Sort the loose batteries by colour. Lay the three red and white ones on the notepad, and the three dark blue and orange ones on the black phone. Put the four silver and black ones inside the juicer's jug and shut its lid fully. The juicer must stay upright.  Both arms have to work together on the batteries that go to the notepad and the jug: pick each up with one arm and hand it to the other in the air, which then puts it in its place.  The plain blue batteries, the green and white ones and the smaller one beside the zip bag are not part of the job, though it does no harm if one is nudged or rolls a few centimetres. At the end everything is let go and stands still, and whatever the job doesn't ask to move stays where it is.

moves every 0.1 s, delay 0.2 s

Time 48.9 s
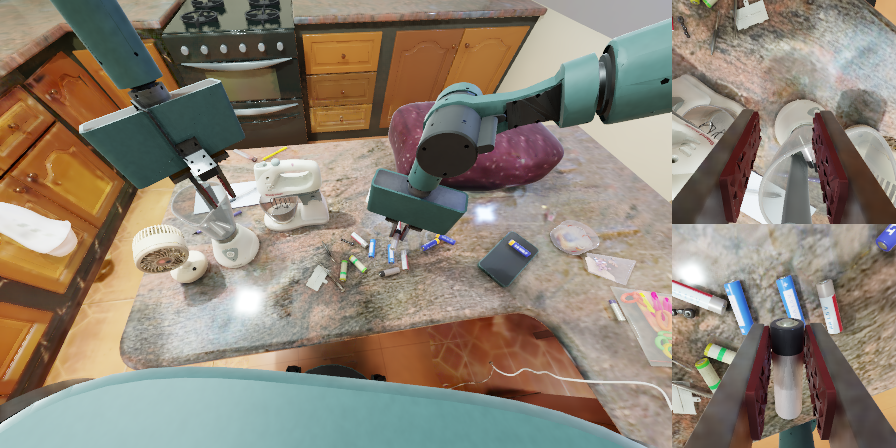C557 R533608317499600501592501462014e589500286 L452573313517597484428501431024e374504295 E505557

R476489480500537499490 L542516480488476478500
R476489480500537499490 L542515481490475477500
R475490479500537500490 L542516480492475477500
R476490480500535500490 L541519485495480481500
R477490480500534500490 L541522489498484484500e535478509
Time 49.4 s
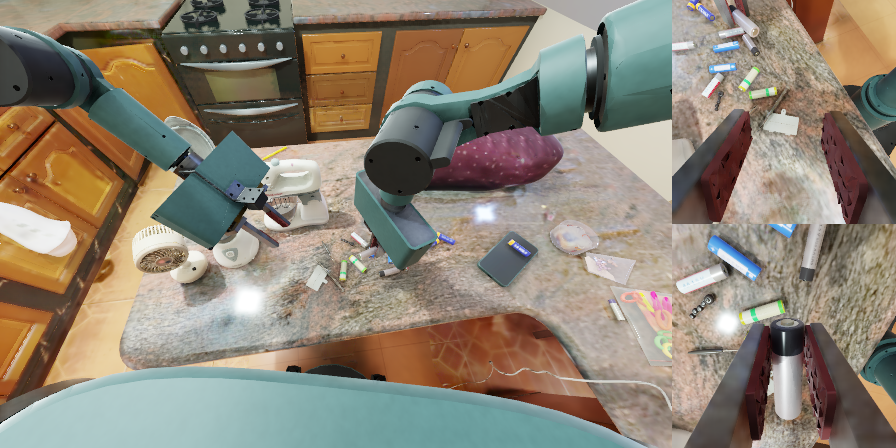C557 R520602305500600500544500410013e573492274 L476582301563575480469500405033e362516296 E505557

R480491482500523500490 L530518493499492491500
R483492485500512499490 L520511496
R491496491500505499490e498501500 L510507499
R498500498e505501506 L503503499
hold
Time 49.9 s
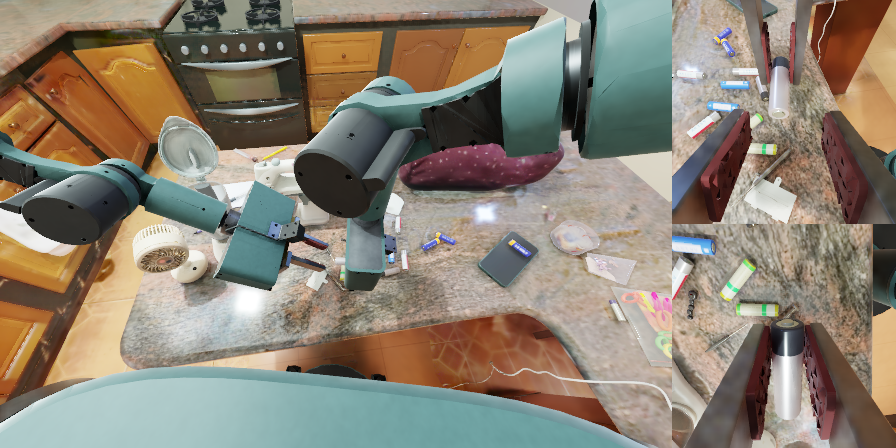C557 R508597295500600500493500400013e561488262 L494592295582557493492499400033e374510300 E505557

hold
hold
L508507501
L517514502
L517514501
L514511499
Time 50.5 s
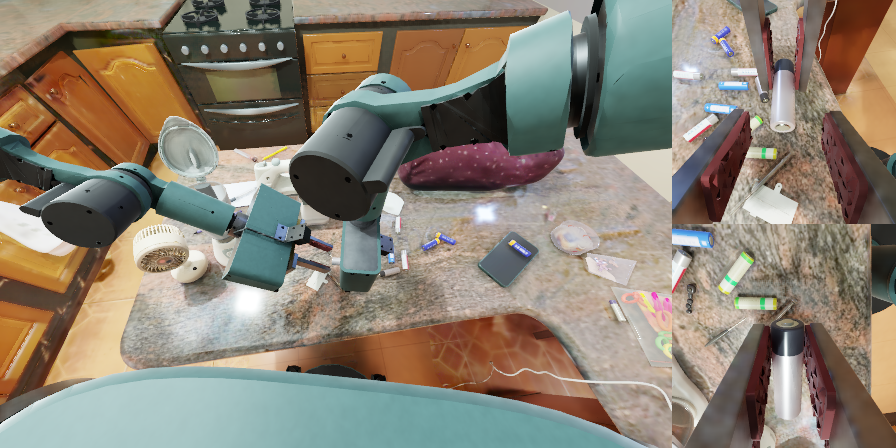C557 R507597295500600501492501400013e562488264 L497594296582557493492499400033e379510301 E505557

Re506501506 L508507499501500500475e517496502
Re507501507 L502503499501500500475e508496499
L500500500500500500489
L500500500500500500494
L500500500500500500494
